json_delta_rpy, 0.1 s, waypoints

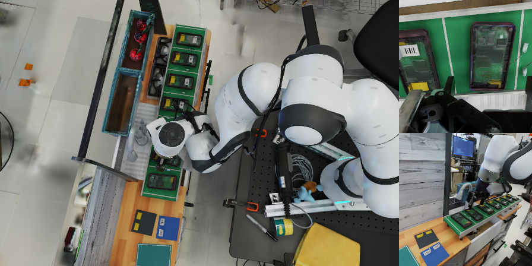R 627 10 119, 17 0 -99, 5 100 0, 87. Camera 455 201 1291, 5 -24 -97, -98 -19 0

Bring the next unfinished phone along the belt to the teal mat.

{"arm": {"position": {"x": 8.6, "y": 6.3, "z": -16.3}, "rotation": {"roll": -0.2, "pitch": -0.3, "yaw": -1.4}}}
